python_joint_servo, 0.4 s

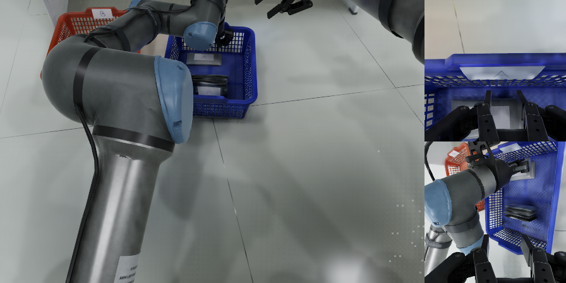R joints -82 -121 -71 -67 134 15, 723 -148 279, 4 71 -71, -4 -71 -71, 44. L joints -104 -151 -47 -51 94 -10, 881 -23 38, 37 -2 -93, -6 -100 -1, 36. Camera 0 -3 703, 60 -2 -80, -1 -100 2
right.servo_j([-1.429, -2.117, -1.234, -1.165, 2.344, 0.267])
right.gripper.move(0.044)
left.servo_j([-1.808, -2.636, -0.817, -0.883, 1.644, -0.172])
left.gripper.move(0.036)

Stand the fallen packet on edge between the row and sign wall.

left.servo_j([-1.800, -2.612, -0.888, -0.786, 1.642, -0.164])
